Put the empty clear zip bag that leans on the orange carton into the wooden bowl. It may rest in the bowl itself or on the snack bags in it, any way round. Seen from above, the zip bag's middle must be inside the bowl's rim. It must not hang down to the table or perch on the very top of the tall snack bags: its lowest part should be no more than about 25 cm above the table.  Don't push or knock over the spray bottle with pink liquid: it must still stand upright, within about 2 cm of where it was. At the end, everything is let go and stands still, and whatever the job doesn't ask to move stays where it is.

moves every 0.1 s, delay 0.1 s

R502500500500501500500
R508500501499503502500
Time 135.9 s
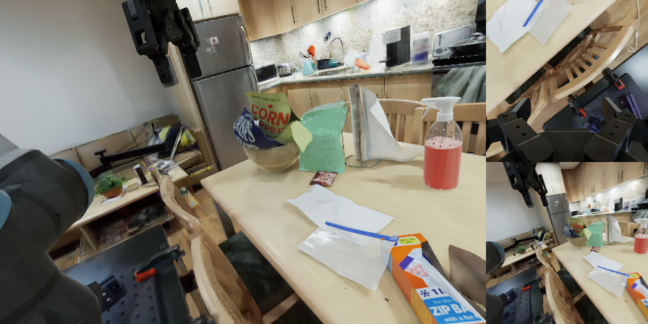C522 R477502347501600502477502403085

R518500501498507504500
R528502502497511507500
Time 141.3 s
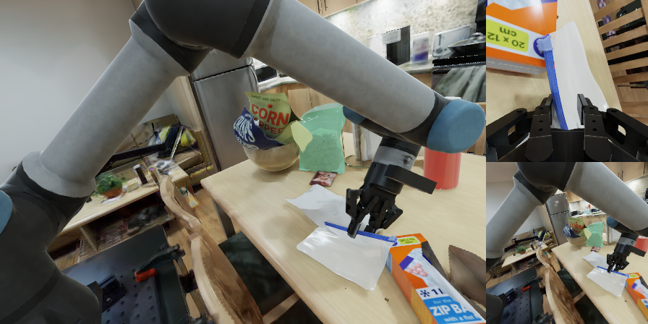C522 R541604359443576470420440500028

hold
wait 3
R500496500500500500485
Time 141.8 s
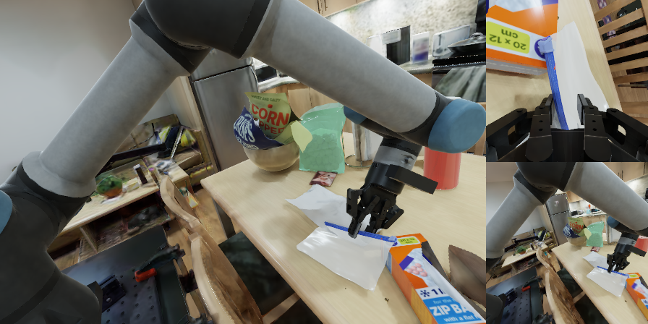C522 R541604358443576470420440500028

R499492499500500500485
R497483498500500500474
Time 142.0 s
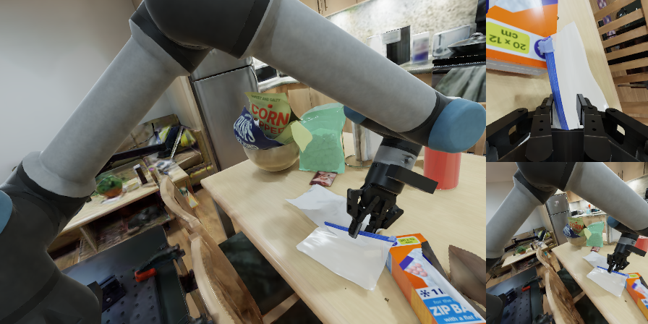C522 R541604358443576470420440500020

R495478498500500500486
R495468497500499500488
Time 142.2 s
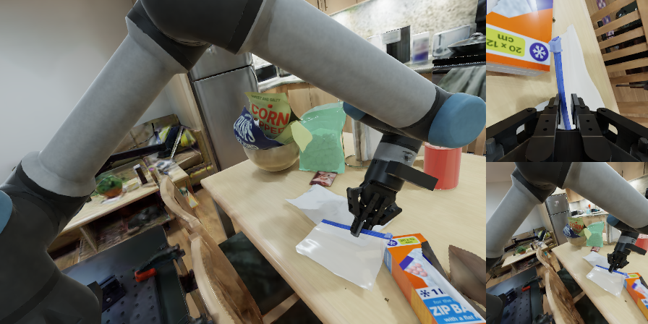C522 R541601358443576470420440500011

R495463497500499500491
R497473498500500500493
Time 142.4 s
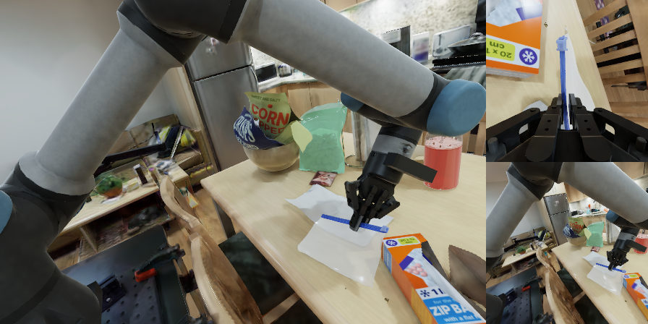C522 R540595358443576470420440499006

R498488499500500500495
hold
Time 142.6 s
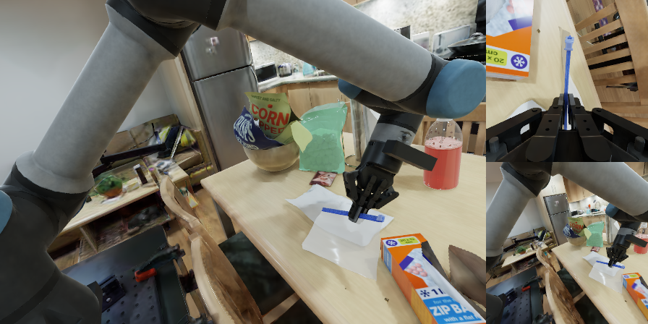C522 R539590358443576470420440499004

hold
hold
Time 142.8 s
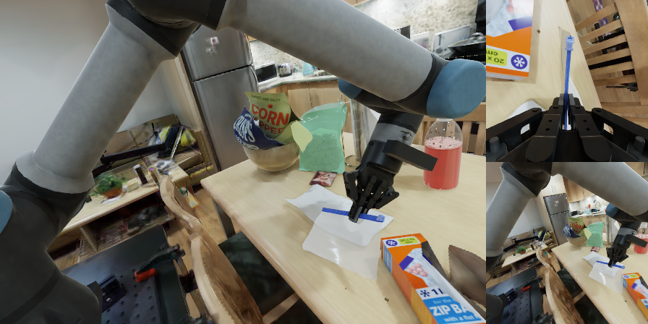C522 R539590357443576470420440499004

hold
R500481506504497498496
R501463513508495496496
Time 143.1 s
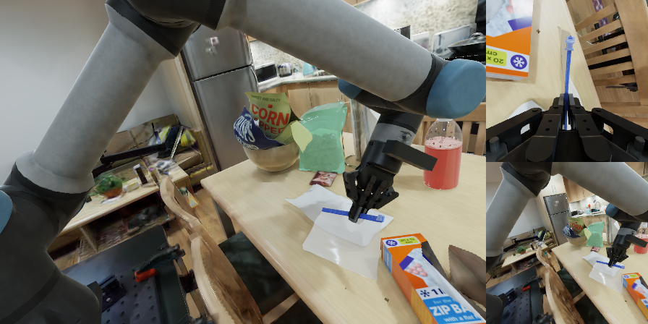C522 R539590357443577470420440499004

R501445520512492494496
R502441522513491494496
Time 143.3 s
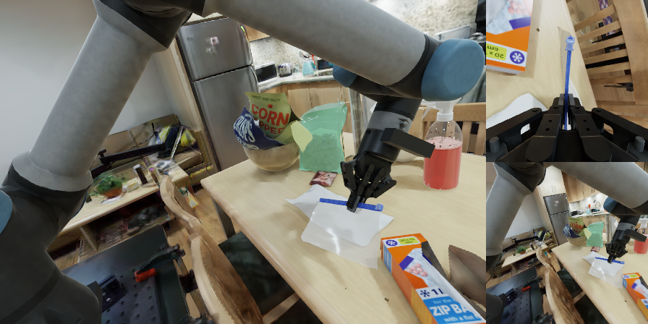C522 R540582360446580473419442492004

R502439526515489493496
R502440529515489493496
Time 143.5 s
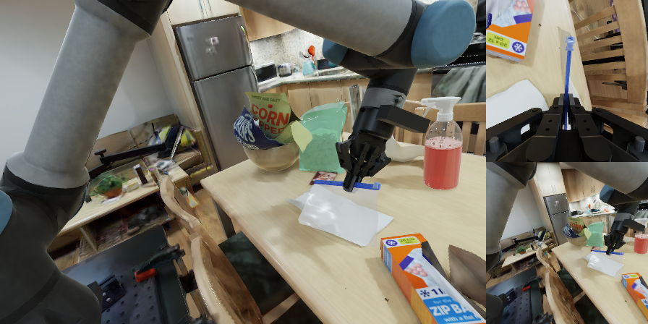C522 R540572364451584477417447483004

R502443535515489493496
R502446539515490494496
